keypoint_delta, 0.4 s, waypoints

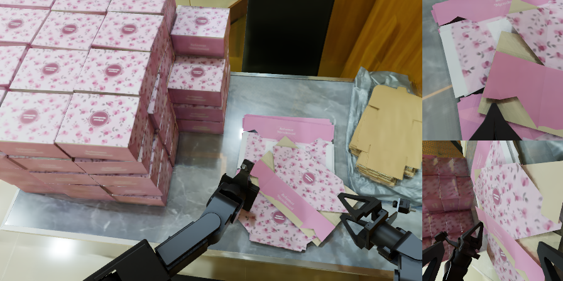R 286 749 197, -57 40 72, 28 92 -28, 98. L 56 809 302, 41 62 67, 85 0 -52, 0. Camera 834, -5 88 47, 100 6 0

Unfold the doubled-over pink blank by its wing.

R491517510496503500500509492 L499501498503502497503502497
